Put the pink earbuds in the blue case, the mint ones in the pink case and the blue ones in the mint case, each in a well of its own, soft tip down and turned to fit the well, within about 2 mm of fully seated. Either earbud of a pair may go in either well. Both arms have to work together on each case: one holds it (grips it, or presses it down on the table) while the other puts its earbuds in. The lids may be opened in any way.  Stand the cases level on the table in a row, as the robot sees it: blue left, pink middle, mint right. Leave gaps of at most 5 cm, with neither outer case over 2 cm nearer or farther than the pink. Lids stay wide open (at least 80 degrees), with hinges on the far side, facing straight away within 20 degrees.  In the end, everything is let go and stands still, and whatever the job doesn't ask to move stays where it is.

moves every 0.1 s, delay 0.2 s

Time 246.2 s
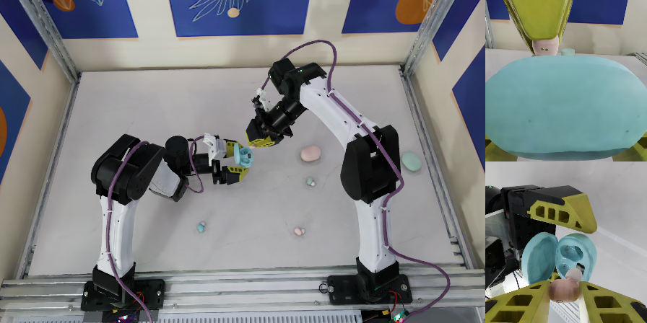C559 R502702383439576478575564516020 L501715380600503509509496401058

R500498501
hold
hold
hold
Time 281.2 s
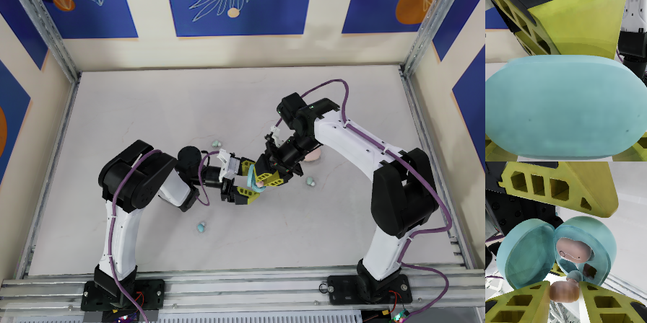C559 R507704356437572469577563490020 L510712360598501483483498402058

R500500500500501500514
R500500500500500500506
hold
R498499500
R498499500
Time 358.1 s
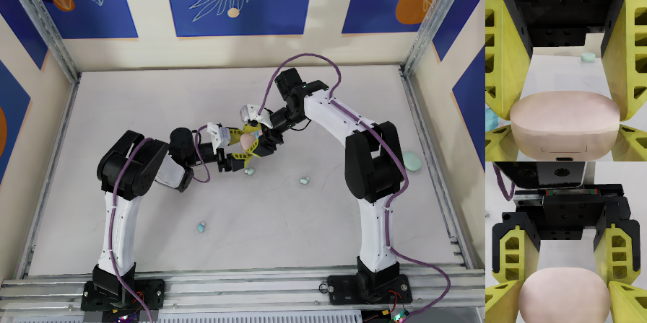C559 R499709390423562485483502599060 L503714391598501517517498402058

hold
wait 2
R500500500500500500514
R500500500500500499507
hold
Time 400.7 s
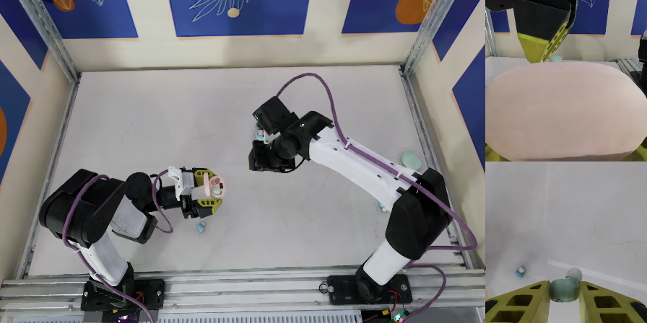C559 R504699366460591514591538517020 L484704353599500516516499401058

R470469471480478513500
R473472473482480511500
R477475474484482510500
R479485475486486508500
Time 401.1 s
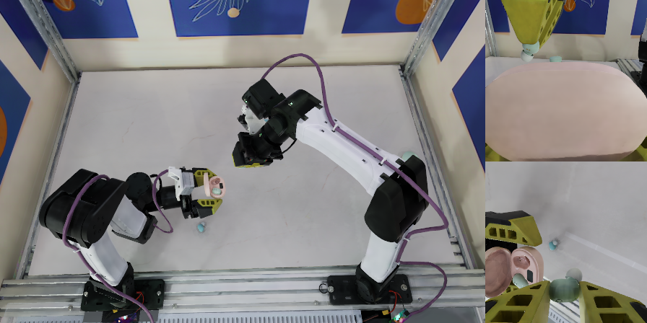C559 R494692362450586492582551527020 L484704353599500516516499401058

R481491477489490506500
R483496480491492505500
R485494483494494505500
R485493486496495505500
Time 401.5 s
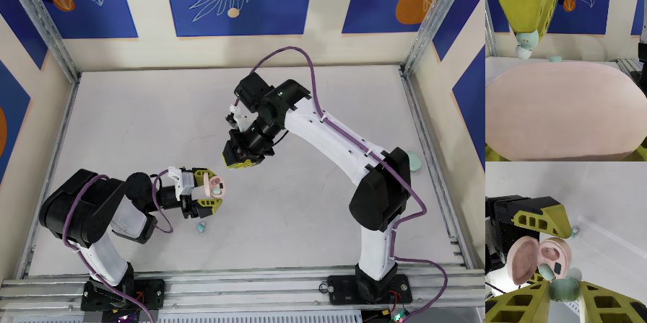C559 R489692360447583480578556528020 L484704353599500516516499401058

R486493488497496505500
R486495489497497504500
R485498490497497504500
R483500491497497504500
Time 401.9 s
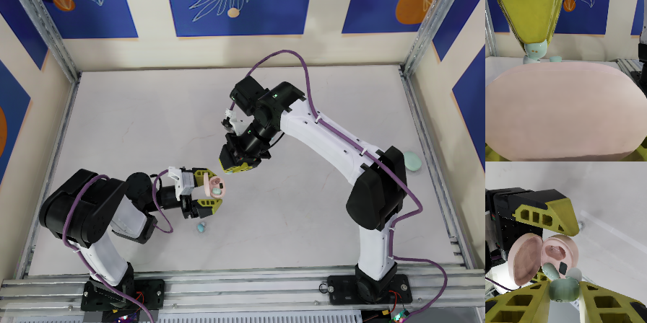C559 R488692358447582477577557529020 L484704353599500516516499401058

R484501492497498503500
R486499492497498503500
R489497492497499503500
R490495493497499503500
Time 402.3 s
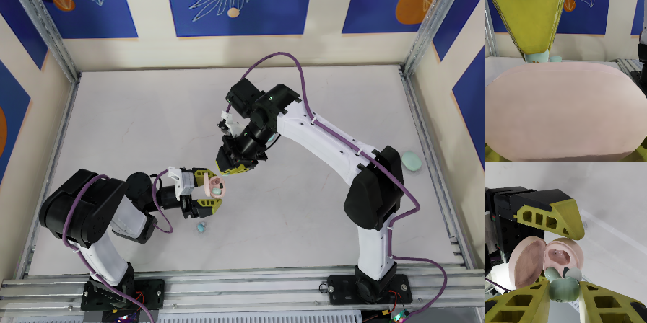C559 R486694357448582477576557530020 L484704353599500516516499401058

R491495493497499503500
R491495493497499503500
R491495493497499503500
R492495494497499503500
R494495496498500503500
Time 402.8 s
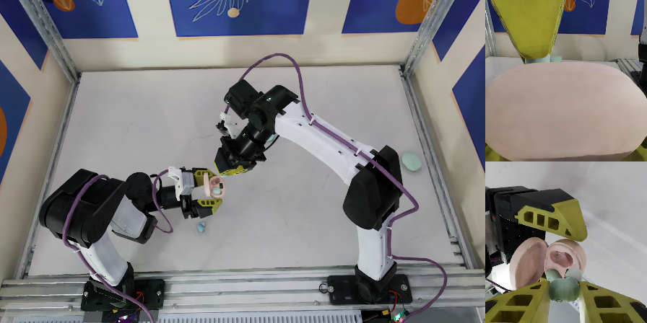C559 R485694356447581476576558530020 L484704353599500516516499401058

R496495499
R498495501
R499496500
R500497501
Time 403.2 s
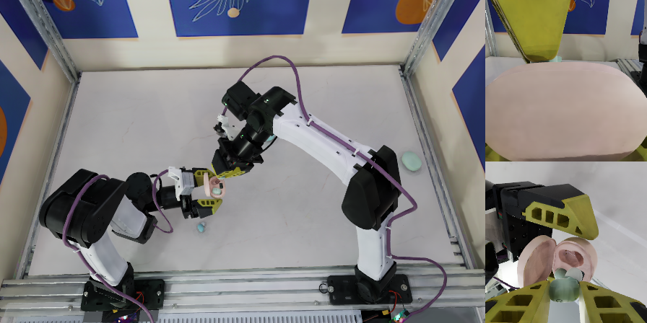C559 R483693355446580474575560528020 L484704353599500516516499401058

R500497501
R500497501
R500498500
hold
hold
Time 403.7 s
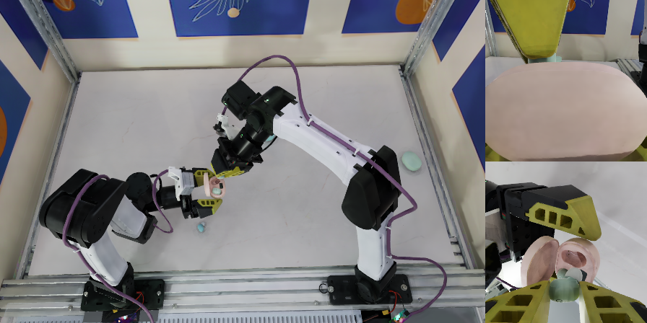C559 R483693356445579474574561529020 L484704353599500516516499401058

hold
R499502499502499499500
R498505498503498498500
R497508498503497498500
R498509500504498497500
R499512503503499497500
R499515504503499497500
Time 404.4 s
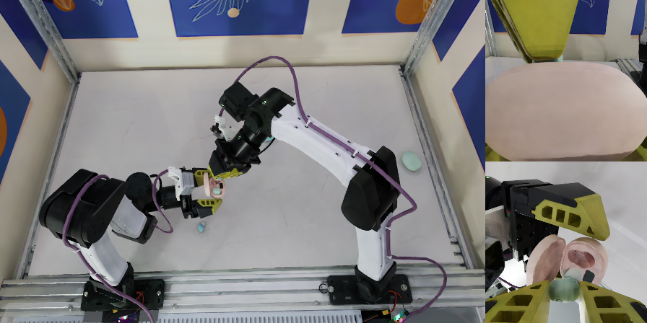C559 R481693354445579474573561531020 L484704353599500516516499401058

R500516503502499497500
R501516503502499496500
R503517502501499496500
R504517501500500495500
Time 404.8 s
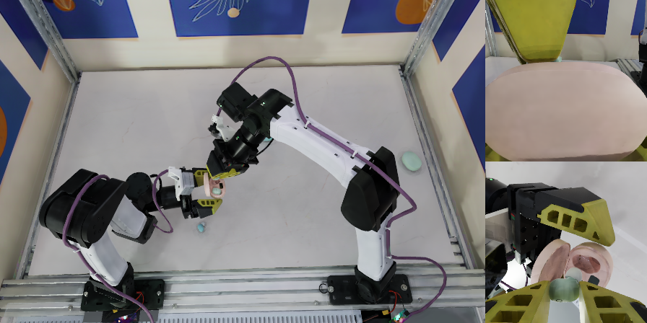C559 R480693355444579475572561532020 L484704353599500516516499401058

R504517501500500495500
R504517501500500495500
R504517501500500495500
R504515501500500496500
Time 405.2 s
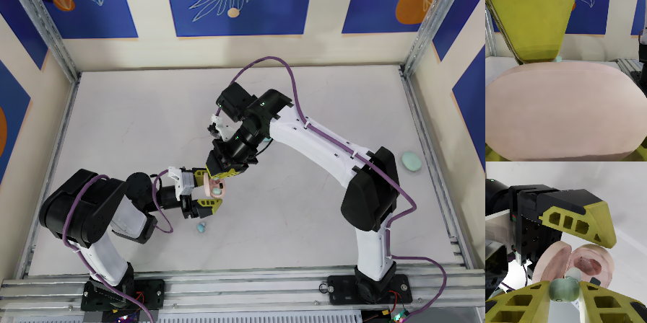C559 R480693355445580476573560533020 L484704353599500516516499401058

R503511501
R501505501
hold
hold
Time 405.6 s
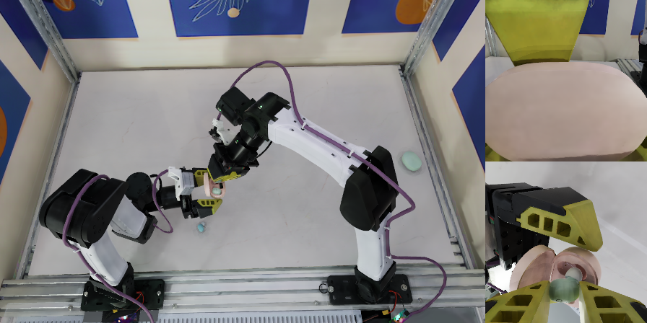C559 R481697355448582475575558532020 L484704353599500516516499401058

hold
hold
R500499500500499500514
R500499500500500500506
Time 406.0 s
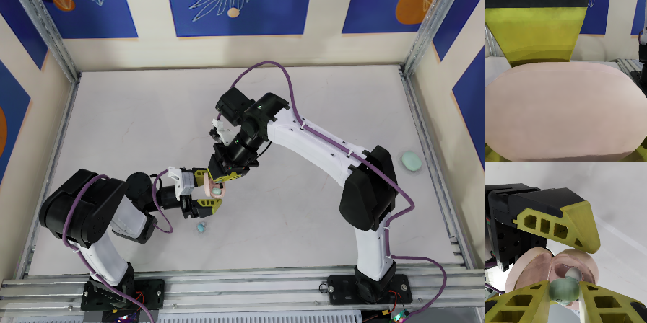C559 R481697355448582475575558533020 L484704353599500516516499401058

hold
R499498499
R499498499
R499498499
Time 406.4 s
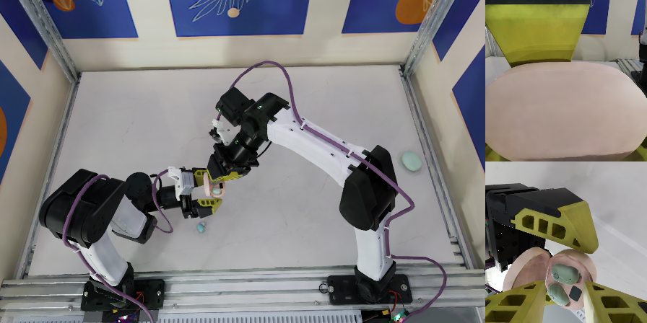C559 R481697355448582476575557533026 L484704353599500516516499401058

R499498499
R499498500
R499498500
R505488501
R511478502
R519472502501498501500
R526473501502496501500
R526481499506491503500
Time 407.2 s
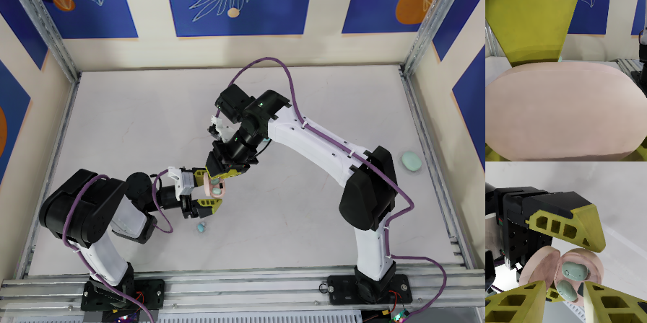C559 R481693356447581477573558535026 L484704353599500516516499401058

R522482497511487505500
R514481494515483508500
R511483491517482509500
R509488492518481509500
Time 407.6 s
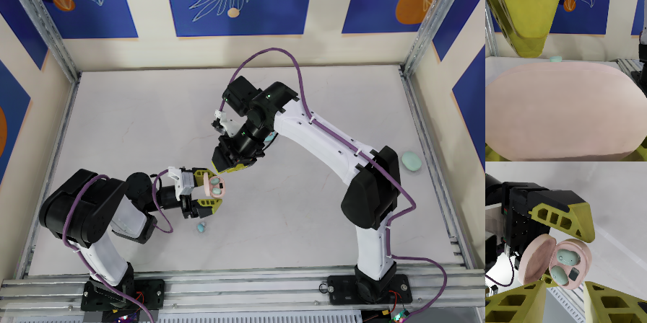C559 R485690357447582478568557547026 L484704353599500516516499401058

R506492495519481510500
R503491498520481511500
R501490499521481512500
R499489499522481513500
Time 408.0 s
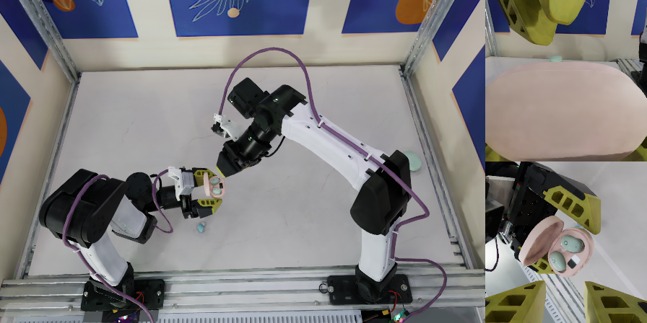C559 R487690355445581479554553565026 L484704353599500516516499401058

R499488498522480513500
R498488497522480513500
R497487497522480513500
R497488496522480513500
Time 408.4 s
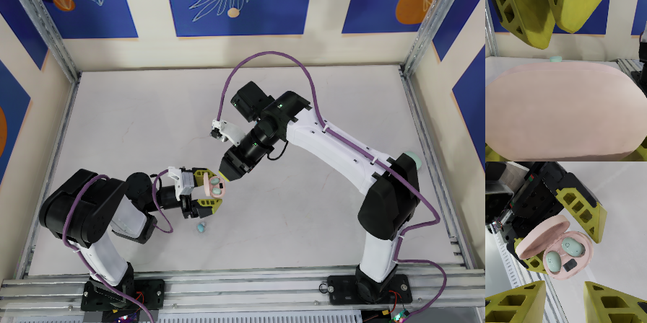C559 R487690355442580483537544582026 L484704353599500516516499401058

R496487495522480513500
R496487495522479514500
R496486495522479514500
R496486495522479514500
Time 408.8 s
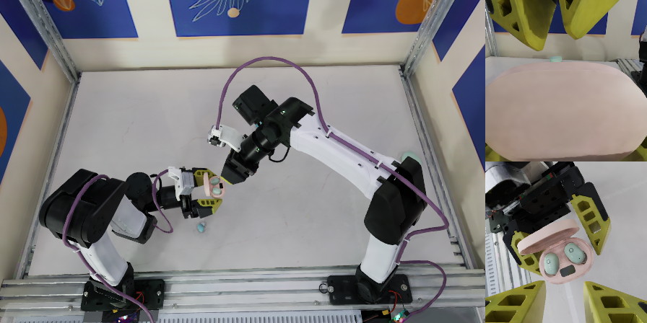C559 R486691355438577486517531593026 L484704353599500516516499401058

R496486495522479514500
R497486494521480514500
R497486494519481513500
R498486495514487511500
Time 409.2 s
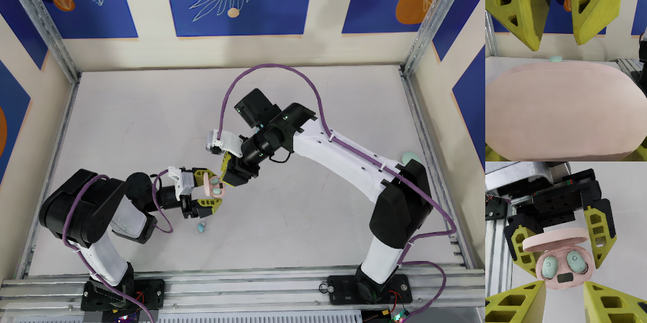C559 R485691354434574487497515599026 L484704353599500516516499401058

R499486496510491509500
R500487495506495507500
R501487495504497506500
R502488495503498505500
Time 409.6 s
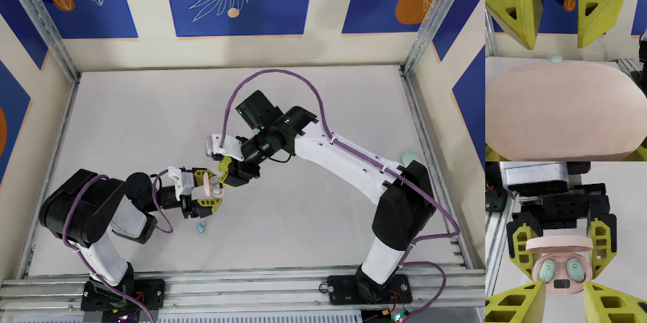C559 R484690354432572487486506599026 L484704353599500516516499401058

R503488495503498505500
R502489496503498504500
R501493498502499503500
hold
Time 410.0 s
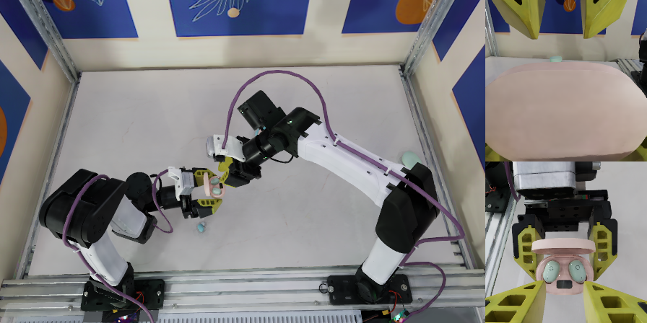C559 R484688353430570487484502599026 L484704353599500516516499401058

R500502501
R500502501
hold
hold
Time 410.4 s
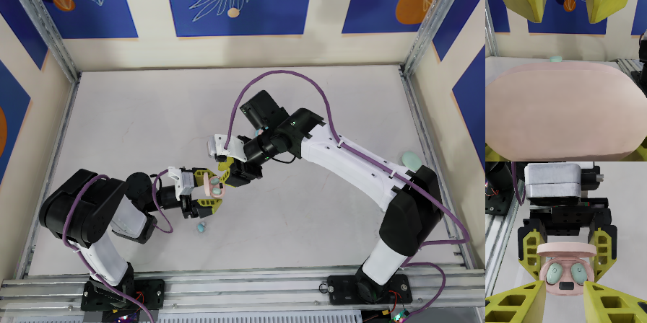C559 R484687353429569487484501599026 L484704353599500516516499401058

hold
R498503501499501499540
R496505500499501499540
R494507500500501499526
R492509499500501499506
R491512499
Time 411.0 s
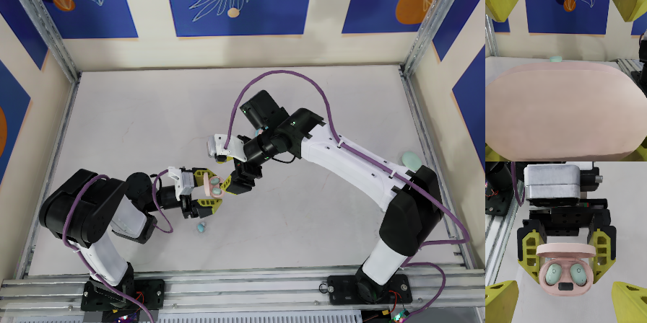C559 R483687353428568488484500599068 L484704353599500516516499401058

R491513500
R488516501499502498500
R486520501499503497500
R486522502498503496500
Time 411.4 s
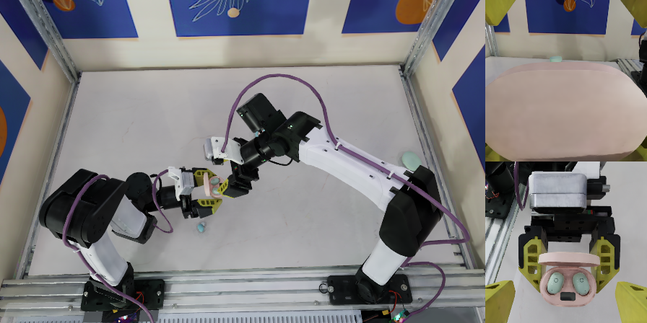C559 R481687351427567487482499598070 L484704353599500516516499401058

R488522504498503496500
R490520505499504496500
R491519505499504496500
R491519503499504496500
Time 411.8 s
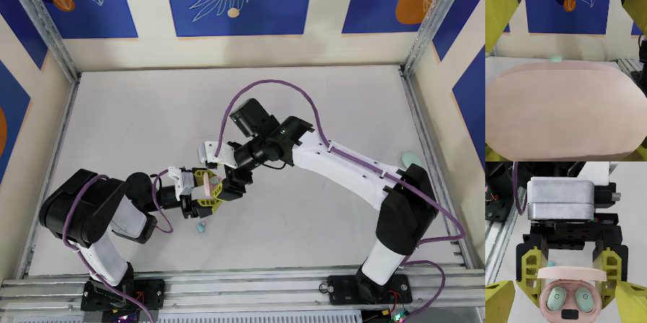C559 R478690351427567487482499598070 L484704353599500516516499401058

R491520503499503496500
R491521504498503496500
R493519504498503496500
R495517504499504496500
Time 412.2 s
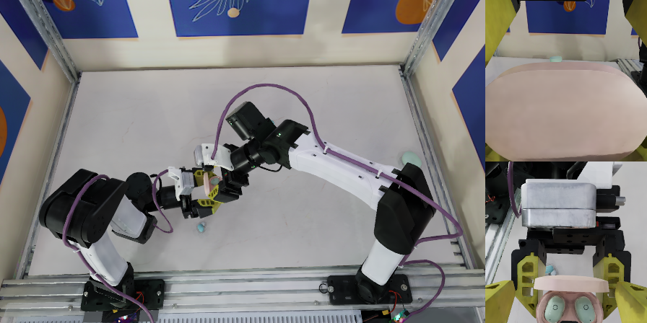C559 R476692350427567487481499598070 L484704353599500516516499401058

R497514504499504496500
R498513504499503496500
R498512504499503496500
R498512504499503496500
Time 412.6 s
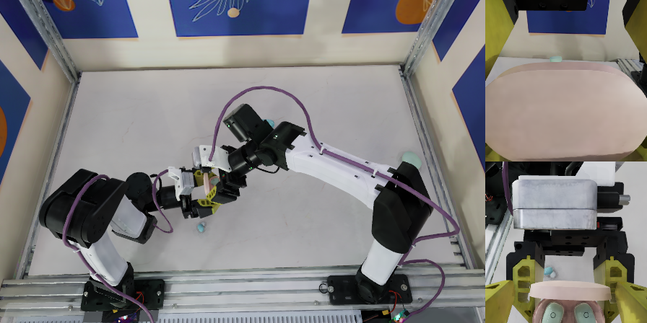C559 R475693350427567487482499598070 L484704353599500516516499401058

R498511503499503497500
R499507502
R500503502
hold
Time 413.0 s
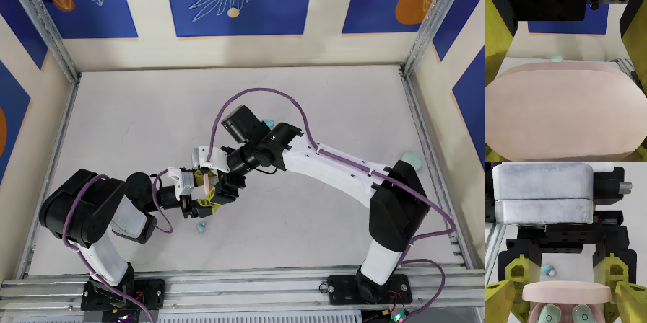C559 R475695351429569489484500599070 L484704353599500516516499401058

hold
R500501500499500500495
R500501500500500500495
R500501499500499500492
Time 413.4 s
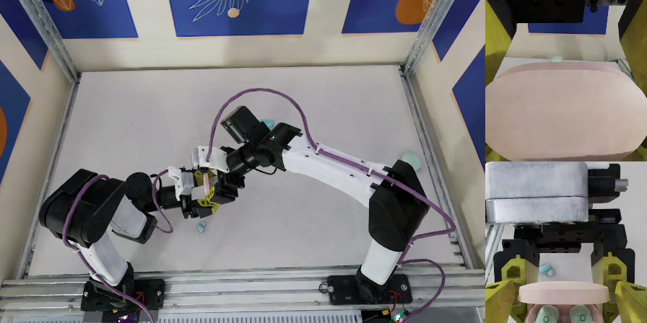C559 R474696351429569489485500599069 L484704353599500516516499401058

R500500499500499500492
R500500500500499500492
R500500500500499500492
R500500500500499500495
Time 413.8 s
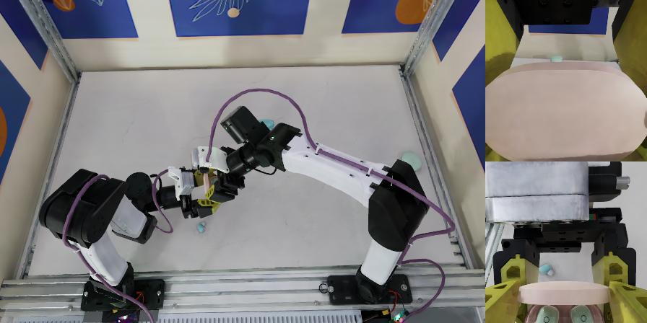C559 R474696351429569489485500599060 L484704353599500517517499401058

R500500500500500500495
R500500500500500500506
hold
hold
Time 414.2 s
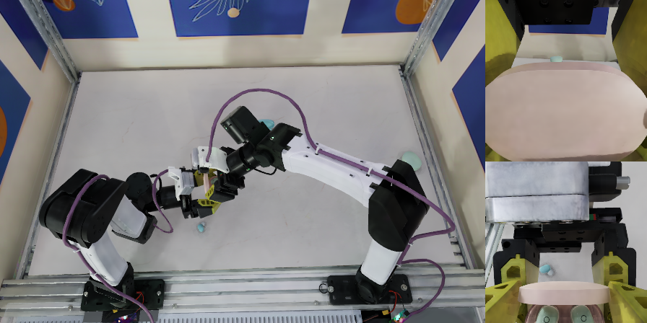C559 R474696351429569489485500599060 L484704353599500517517499401058

hold
L500500500500500500516
L500500500500500500516
L500500500500500500511
R500497499
R501497499
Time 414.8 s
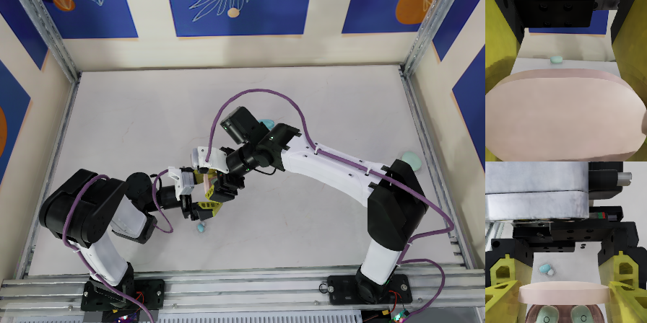C559 R474697351429570489485501599060 L484704353599500517517499401073

R501497499
R501497499
R501497499
R501497499
R501497499
R515496502
R529495504
R539495511500504501500
R543493519500509501500
R530494513500507501500
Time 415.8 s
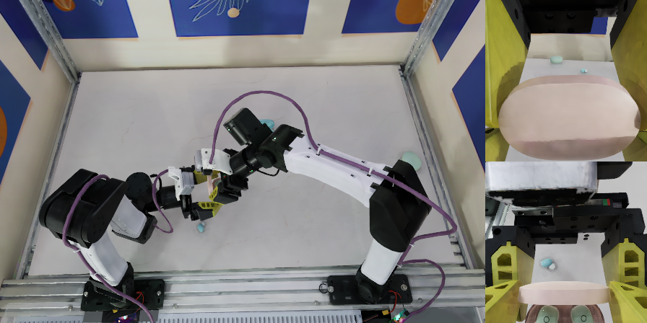C559 R480698353430571490487501599060 L484704353599500517517499401073

R525500516499511500500
R523505522498516500500
R527508531498523500500
R528506542500528500500
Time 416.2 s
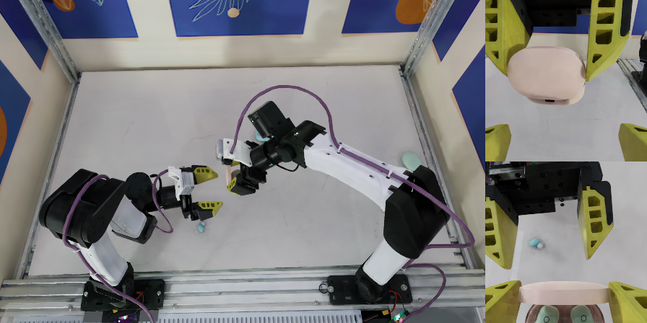C559 R489699357430571496497503600060 L484704353599500517517499401073

R527503545502530501500
R525501546502530501500
R526502546502531501500
R526501548502531501500
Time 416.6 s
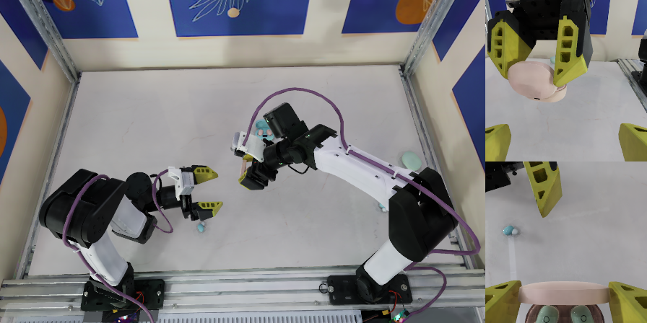C559 R498704367433573512523505597060 L484704353599500517517499401073

R528503548503531500500
R528503548503532500500
R529505548502532500500
R530508548501532500500
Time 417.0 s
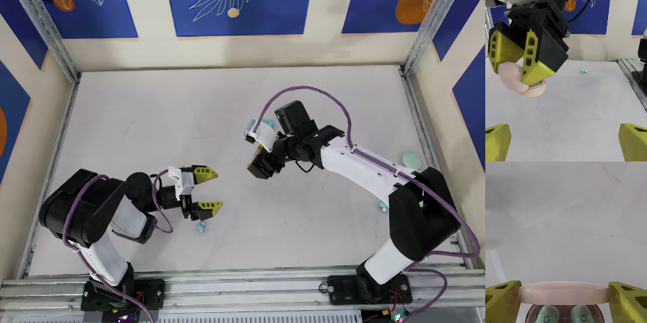C559 R506707379440575530549504587060 L484704353599500517517499401073

R531512549501532499500
R532516549500533498500
R532516549500533498500
R532513550501533499500
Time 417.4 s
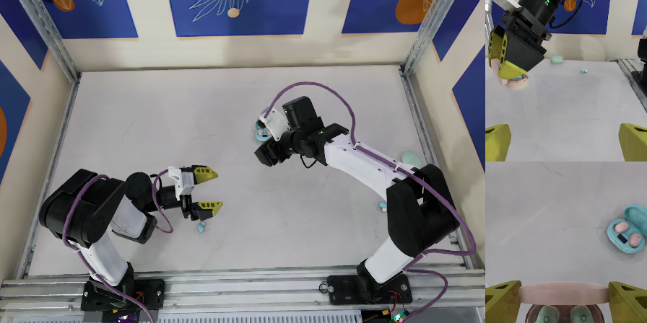C559 R514710390452576544571504570060 L484704353599500517517499401073

R533508552503533499500
R532502555504534500500
R531498556505534500500
R532499556505534499500
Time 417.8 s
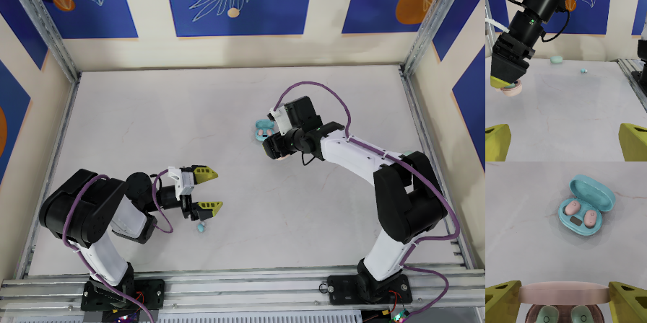C559 R523718400469580551588503548060 L484704353599500517517499401073

R533502553505533499500
R533503548504532498500
R528501537504525499500
R523504530503521499500
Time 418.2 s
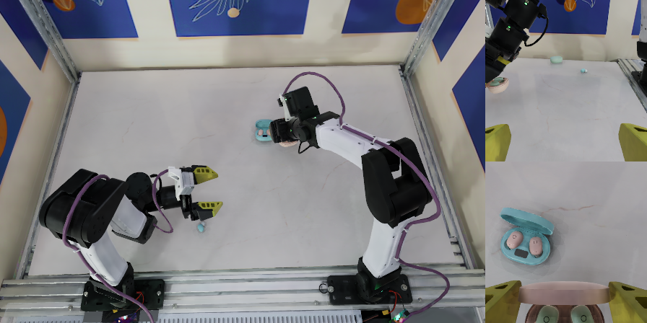C559 R530721413486580559598501522060 L484704353599500517517499401073

R520508523503517498500
R518510521502515498500
R515511517502511498500
R512506517504509499500
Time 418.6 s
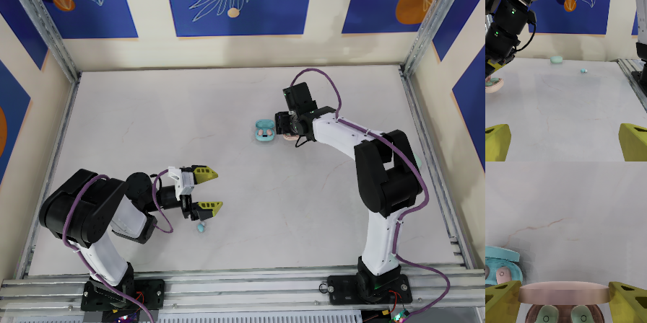C559 R534725417495580559600500508060 L484704353599500517517499401073

R510503516505507499500
R508503516505506499500
R509506514504506499500
R509509512503506499500
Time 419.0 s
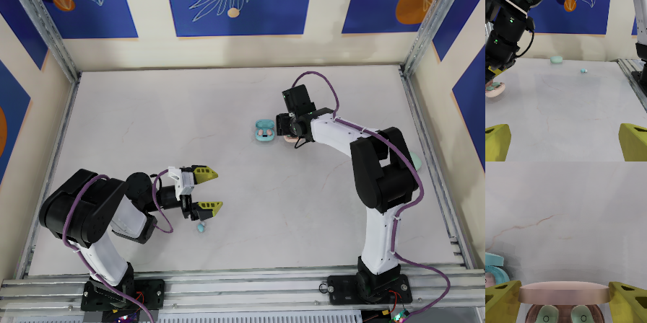C559 R535727419496580560600500505060 L484704353599500517517499401073

R510509511503506499500
R510510510503506498500
R511510508503506498500
R511510507502506498500
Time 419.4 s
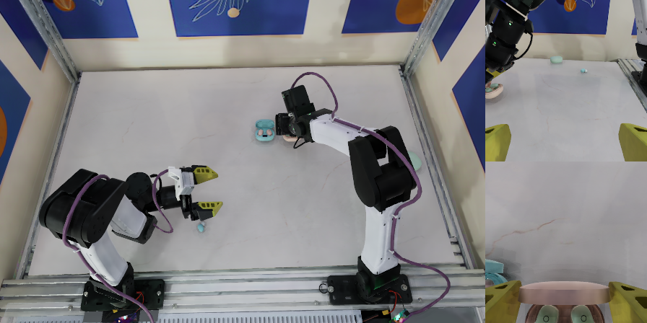C559 R535727420496579561600501505060 L484704353599500517517499401073

R511509506501505498500
R510507507502505498500
R510507507502505498500
R511507507502505498500
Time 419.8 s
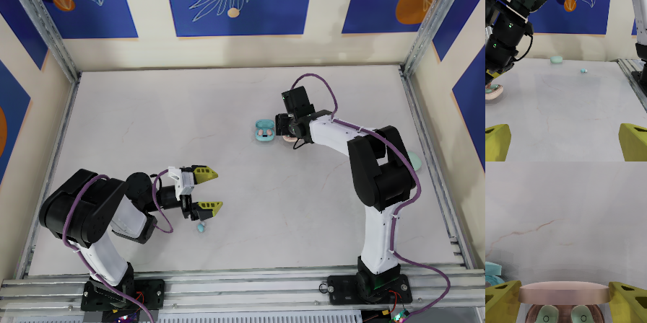C559 R535728420496579561600501505060 L484704353599500517517499401073

R510506505501505498500
R507504503500504499500
R503501502
hold
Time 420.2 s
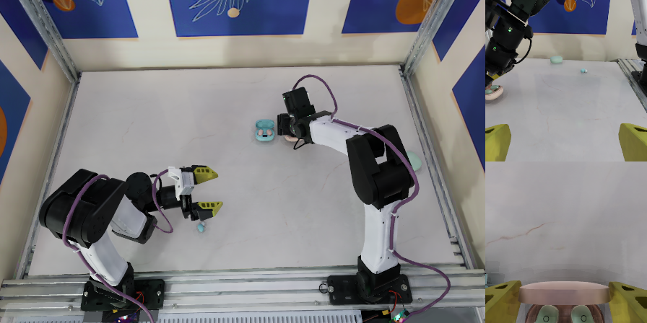C559 R537730421500578562600499501060 L484704353599500517517499401073

R499498501
R499498501
R499498501
R499498501
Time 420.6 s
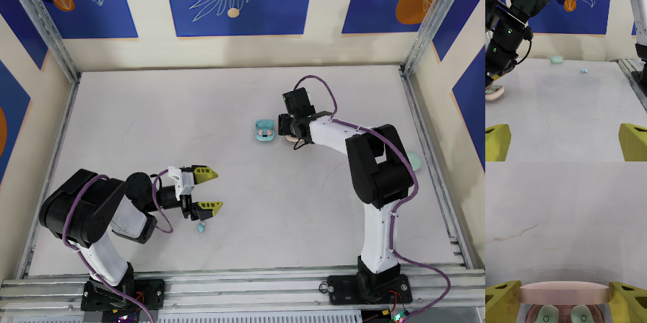C559 R538730421501578562600499500060 L484704353599500517517499401073

R499498501
R499498501
R499498501
R499498501
R499498501
R499498501500499500514
R499498501500499500512
R499499501500499500507
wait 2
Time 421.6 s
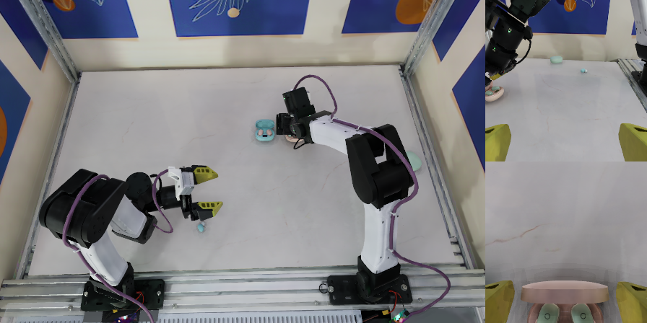C559 R537730422501578562600499500071 L484704353599500517517499401073

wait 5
R500494499
R500487499
R500480499
R500475498
R503466496500500500500
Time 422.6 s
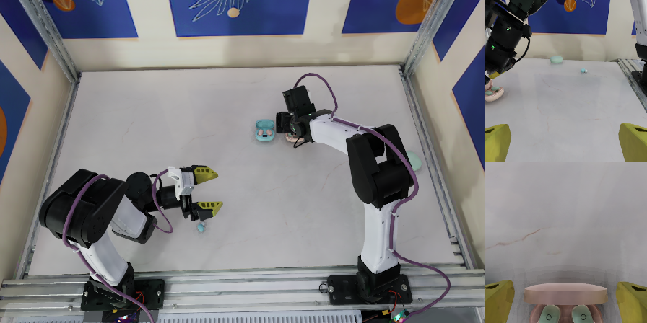C559 R537728422501578562600500500071 L484704353599500517517499401073

R506457495500501500500
R521460494501507500500
R535464493502512500500
R540474492502514500500
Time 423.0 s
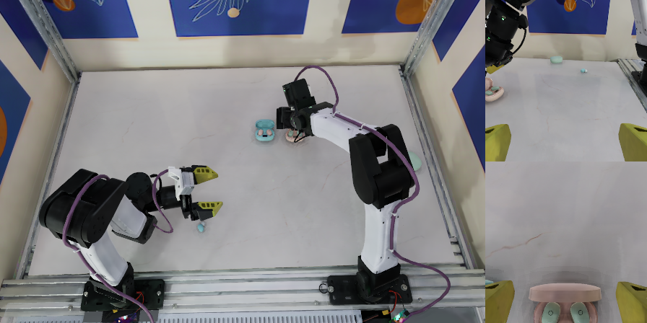C559 R538722423502579561600499499071 L484704353599500517517499401073

R545483490501516500500
R547490486501518499500
R550494482500519499500
R537494483500515499500
